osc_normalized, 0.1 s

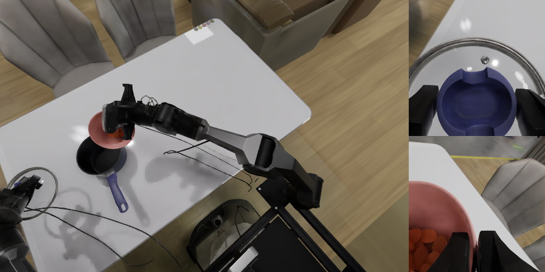R 552 81 272, 76 51 -41, 65 -56 51, 5. L 537 446 173, 63 22 -74, 33 -94 0, 58. Camera 176 20 779, 27 -21 -94, -60 -80 1

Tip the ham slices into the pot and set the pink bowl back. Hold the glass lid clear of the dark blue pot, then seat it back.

[0.010, 0.068, 0.013, -0.023, -0.095, 0.034, 1.00, -0.001, 0.004, 0.000, 0.000, 0.000, 0.000, 0.63]
